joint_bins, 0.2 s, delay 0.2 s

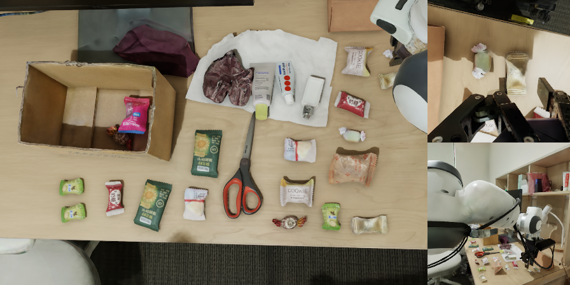R joints -54 73 66 -81 -66 109 -72, 700 -119 44, -2 2 -100, -100 -4 2, 41. Camera 469 132 868, 19 12 -97, -14 -98 -15

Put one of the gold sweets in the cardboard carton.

129 130 127 129 127 129 128 121
